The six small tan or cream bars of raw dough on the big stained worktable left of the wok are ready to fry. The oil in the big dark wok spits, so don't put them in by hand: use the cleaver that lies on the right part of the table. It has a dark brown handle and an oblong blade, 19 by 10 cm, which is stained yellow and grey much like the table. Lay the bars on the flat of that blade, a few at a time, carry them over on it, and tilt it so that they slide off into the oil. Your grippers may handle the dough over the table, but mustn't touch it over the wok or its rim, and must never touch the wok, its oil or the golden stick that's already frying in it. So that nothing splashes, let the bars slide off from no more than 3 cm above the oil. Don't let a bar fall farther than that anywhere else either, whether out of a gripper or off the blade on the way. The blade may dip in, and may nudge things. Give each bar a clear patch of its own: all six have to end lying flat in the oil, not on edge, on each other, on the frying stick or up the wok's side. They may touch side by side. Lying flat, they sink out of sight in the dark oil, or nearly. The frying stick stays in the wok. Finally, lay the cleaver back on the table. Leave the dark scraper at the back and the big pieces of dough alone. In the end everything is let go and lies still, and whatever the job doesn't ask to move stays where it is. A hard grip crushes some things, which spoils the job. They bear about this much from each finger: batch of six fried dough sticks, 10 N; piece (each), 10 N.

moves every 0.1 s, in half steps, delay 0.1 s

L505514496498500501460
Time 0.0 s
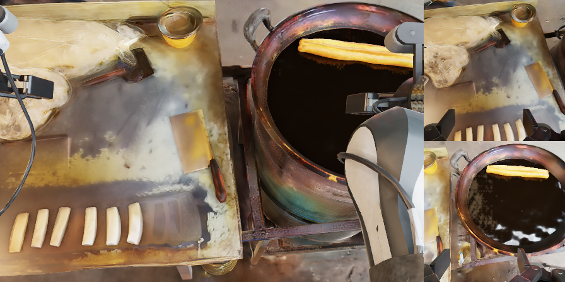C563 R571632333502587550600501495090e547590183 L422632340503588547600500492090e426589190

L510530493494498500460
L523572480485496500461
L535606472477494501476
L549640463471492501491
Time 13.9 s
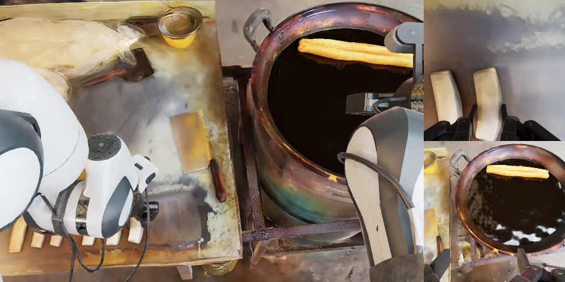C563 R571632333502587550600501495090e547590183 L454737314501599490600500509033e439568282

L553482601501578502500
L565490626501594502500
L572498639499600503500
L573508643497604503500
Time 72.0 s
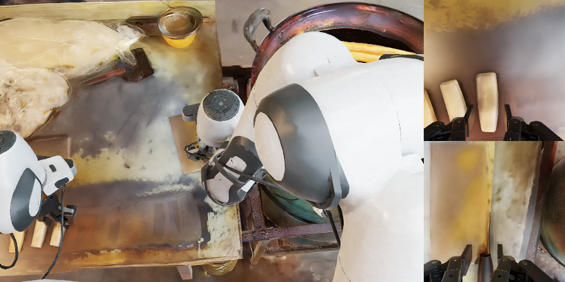C563 R501737361495598518596501526038e539581296 L405736312499599488599500488043e420566279

R501510496
R499510496
R499508498
R498508501
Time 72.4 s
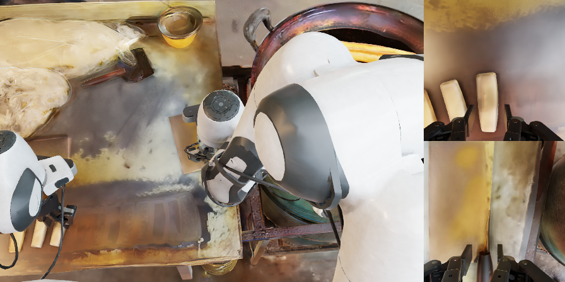C563 R501737360495598517596500526038e539580296 L405736312499599488599500488043e420566279

R496506501
R497506503
R497494503
R497480503
R506446498
R515414493
R548382474
R583362452
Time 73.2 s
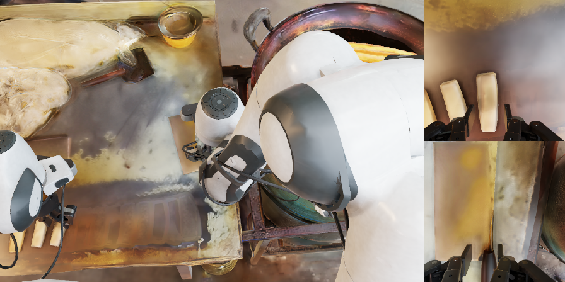C563 R500734360494598516597502526038e541578293 L405736312499599488599500488043e420566279

R621358424
R646364403503496495500
R658370391504496492500
R661374386505496490500
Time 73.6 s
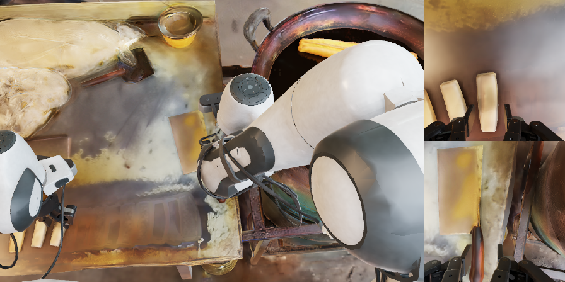C563 R512717353491599514597505525038e548567274 L405736312499599488599500488043e420566279

R648378392506496492500
R635382402508496493500
R598404425510496497500
R566424443508496499500
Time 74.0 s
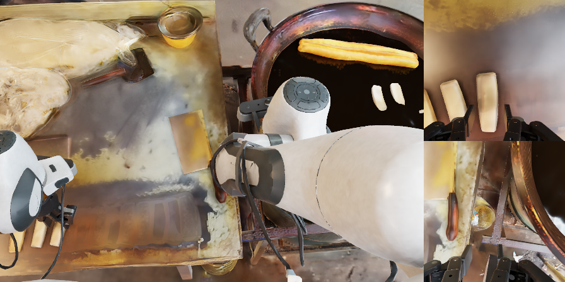C563 R534703339495599514597501525038e546562244 L405736312499599488599500488043e420566279

R533452464507496502500
R510472480505496503500
R499484490505496503500
R494490495503496503500
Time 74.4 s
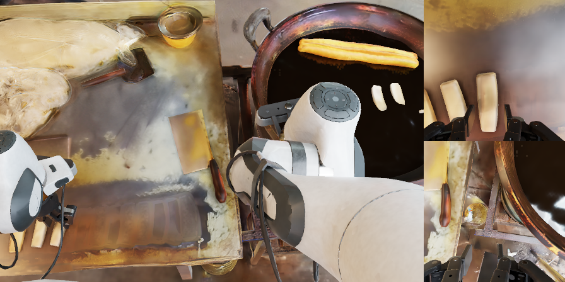C563 R541696334497599516597499525038e545563228 L405736312499599488599500488043e420566279

R495490497503496503500
R495488497503496503500
R495488497503496503500
R497488499
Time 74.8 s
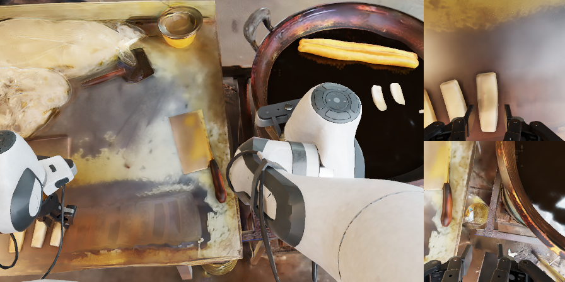C563 R540696333496599516597500526038e545563227 L405736312499599488599500488043e420566279

R499490498
R501494497
R503498497
hold
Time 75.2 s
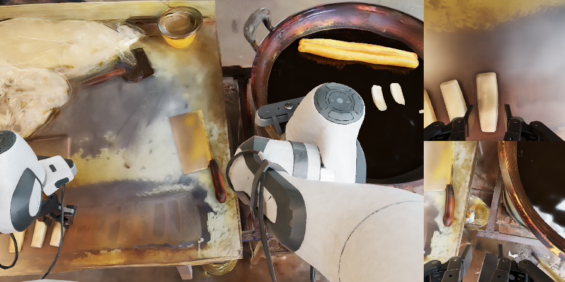C563 R540695333495598517596500527038e545564225 L405736312499599488599500488043e420566279

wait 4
L496506501
L495510504
L495512504500502500500
L495516504
L495522504
L495526504
L495530504
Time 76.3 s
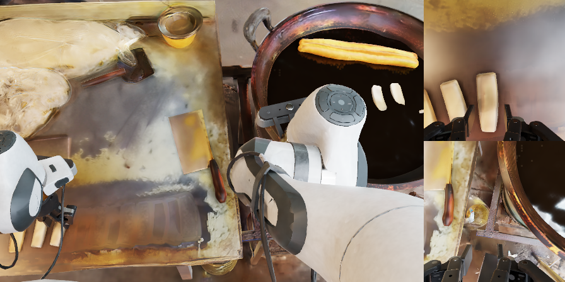C563 R540695333495598517596500527038e545564224 L405736312499599488599500488043e420566279

L495532504
L495532504
L495530504
L495528506
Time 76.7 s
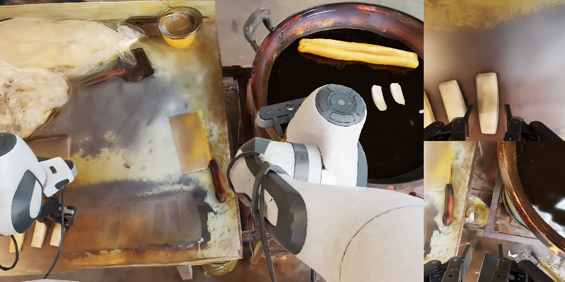C563 R540695333495598517596500527038e545564224 L405737312499599488599500488043e420567281

L496526508
L496524508
L496522508
L498522507
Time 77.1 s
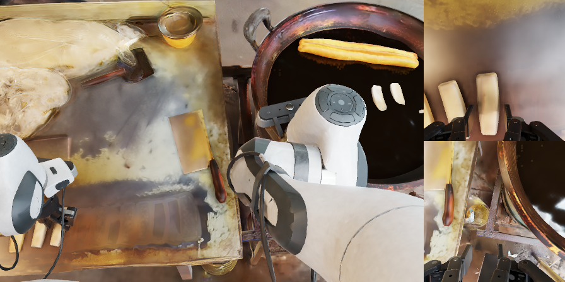C563 R540695333495598517596500527038e545564224 L405738312499599488599500488043e420568282

L497520505
L498518501
L499512498
L499506498
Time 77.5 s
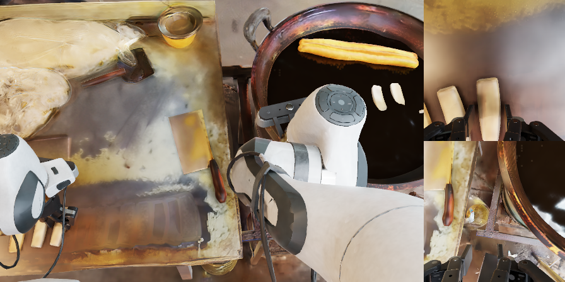C563 R540695333495598517596500527038e545564224 L404740313499599488599500487044e419569285

hold
hold
L500500500
L500498500
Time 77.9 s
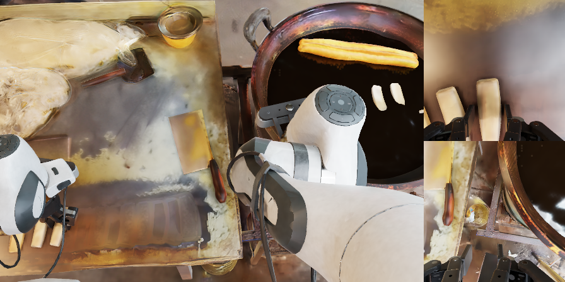C563 R540695333495599517596500527038e545564225 L404741313499599488599500487044e419570286

L500496500
L501494497
L501492497
L501490497
L501488497
L501486497
L503484495
L503482495
L503480495
L503478495
L503478495
L503478495500500500484
L503476495500500500484
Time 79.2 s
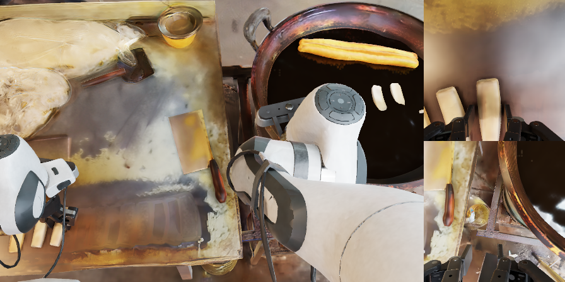C563 R540695333495598517596500527038e545564225 L404741313499599488599500487043e419570286

L503476495500500500485
L506480494
L507474496
L505468496
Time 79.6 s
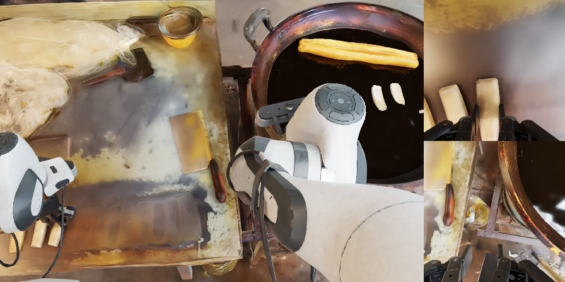C563 R540695333495598517596500527038e545564225 L404739313499599487599500487028e419568284

L506460498
L506454500
L525464513502510499500
L541474525503518501500
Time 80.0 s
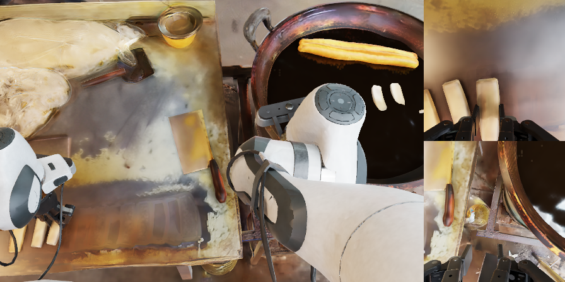C563 R540695333495598517596500527038e545564225 L405734313499599487599499487028e421566277

L578486548503532501500
L607496567503542501500
L635502587501554502500
L649504604501558502500
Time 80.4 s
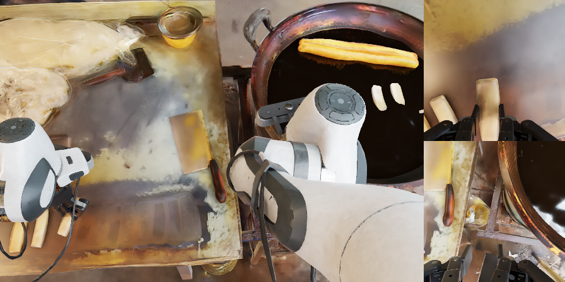C563 R540695333495598517596500527038e545564225 L415731319497599489596500471028e425564274

L656508614498558501500
L659516617498560501500
L659524617496560499500
L661530617494562500500
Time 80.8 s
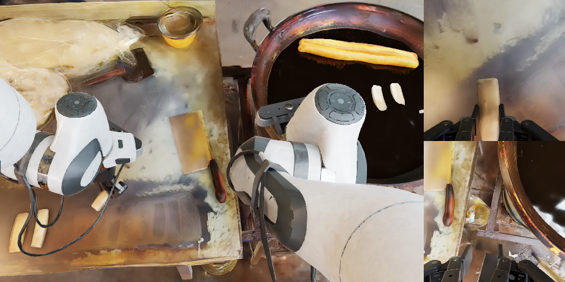C563 R540695333495598517596500527038e545564225 L438728333493599492581502442028e432565277

L661534617494562500500
L664536618496562499500
L663536616496562501500
L658538615496564501500
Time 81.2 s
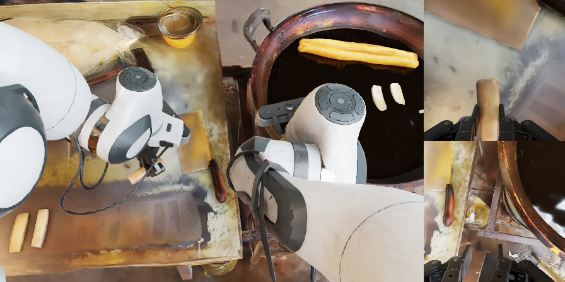C563 R540695333495598517596500527038e545564225 L461727349491599494559501419028e439570286

L640540602496556501500
L621542591496548501500
L584548568498534501500
L558550549498522501500
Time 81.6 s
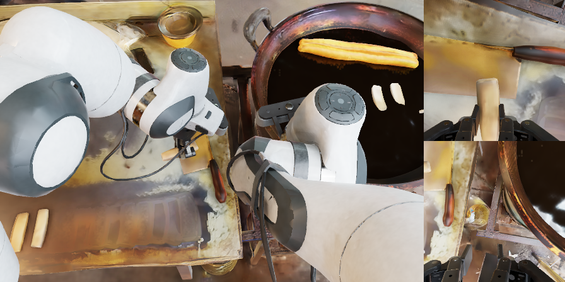C563 R540695333495598517596500527038e545564225 L481728362489599497534500406028e446576295

L533554531498512501500
L521552519498506501500
L514548512
L514542510
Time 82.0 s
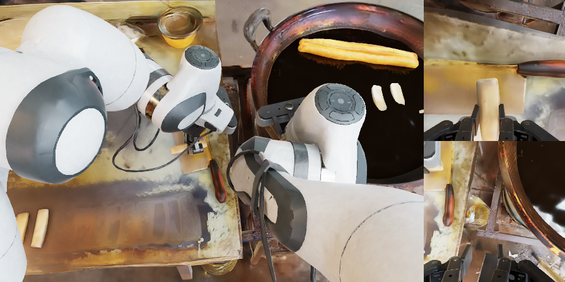C563 R540695333495598517596500527038e545564225 L485731365489599497528500404028e448580300

L512536511
L512532513
L512530513
L512530513
L512532511
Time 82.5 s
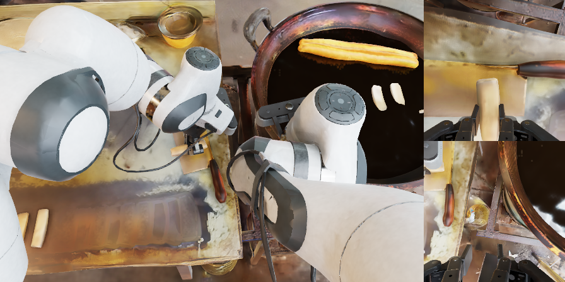C563 R540695333495598517596500527038e545564225 L485732366488599496527500404028e448581301

L513530508
L513526506
L509516503
L506504500
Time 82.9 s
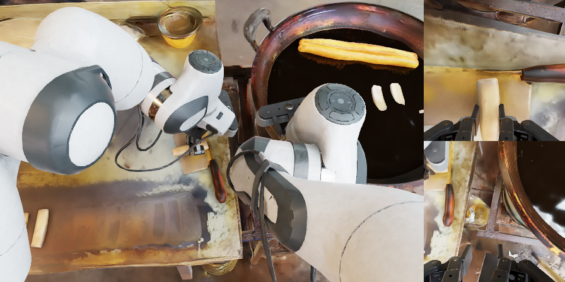C563 R540695333495598517596500527038e545564225 L486736367488599496526499403028e449583303

L502494499
L499490498
L497490497
L495490497
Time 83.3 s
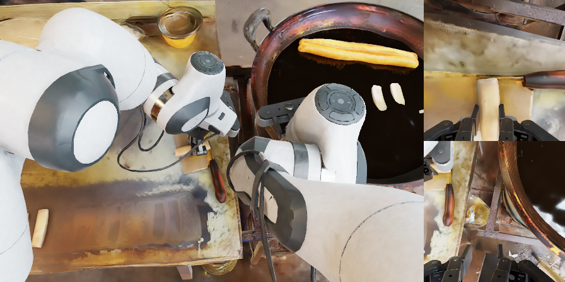C563 R540695333495598517596500527038e545564225 L487737367489599496527500404028e450584304

L494492495
L494492495
L494492495
L494494494
L494496494
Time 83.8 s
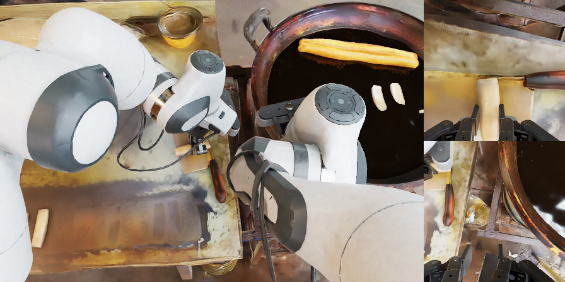C563 R540695333495598517596500527038e545564225 L487736368489599497527500404028e450584304

L495498491
L496500493
L499500496
hold
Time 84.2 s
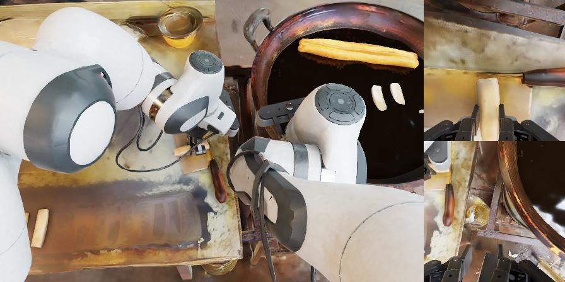C563 R540695333495598517596500527038e545564225 L487736367489599497527500404028e449583304

hold
hold
L498488501500500500514
L496476499500500500514
